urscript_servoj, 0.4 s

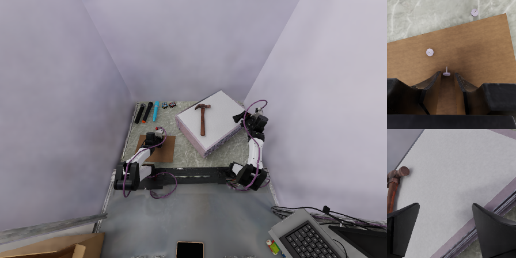R joints -24 62 51 -12 -31 21, 341 -351 252, 93 15 -33, -4 -85 -52, 87. L joints -4 64 18 -1 10 11, 260 263 23, 67 -22 -71, -32 -95 0, 23. Camera -170 18 977, 51 -3 -86, -2 -100 3
servoj([-0.4254, 1.0853, 0.8950, -0.2136, -0.5451, 0.3648]) # right
rq_move(0) # right
servoj([-0.0639, 1.1133, 0.3217, -0.0175, 0.1757, 0.1855]) # left
rq_move(188) # left

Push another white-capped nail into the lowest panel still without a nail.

servoj([-0.0616, 1.1143, 0.3129, 0.0000, 0.1726, 0.1873]) # left
rq_move(190) # left
